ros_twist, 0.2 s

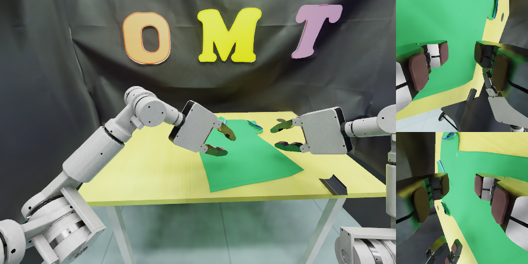R 802 -359 99, 74 40 -53, -47 -25 -85, 58. L 740 -127 98, 44 -65 -62, 35 -51 79, 59. Base. Camera 53 0 533, 88 0 -48, 0 -100 0

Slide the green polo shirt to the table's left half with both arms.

right_twist: {linear: {x: 0.000, y: 0.000, z: 0.000}, angular: {x: 0.00, y: 0.00, z: 0.00}}
right_gripper: {position: 0.058}
left_twist: {linear: {x: 0.000, y: 0.000, z: 0.000}, angular: {x: 0.00, y: 0.00, z: 0.00}}
left_gripper: {position: 0.059}
cmd_vel: {linear: {x: 0.040, y: 0.027}, angular: {z: 0.00}}
